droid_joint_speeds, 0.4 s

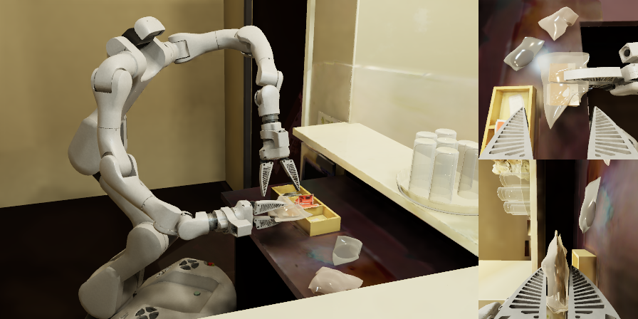R joints -52 -10 19 -74 75 -57 29, 580 -151 115, 77 63 -1, 0 -2 -100, 40. L joints -53 19 118 -89 -120 41 17, 551 -75 154, 26 -30 -92, -77 -63 -1, 119. Camera 973 -1670 870, -32 88 -34, 94 34 0

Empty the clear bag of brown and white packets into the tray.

[0.00, 0.00, 0.00, 0.00, 0.00, 0.00, 0.00, 0.70, -0.03, 0.69, -0.04, -0.70, 0.06, -0.16, 0.32, 0.00]
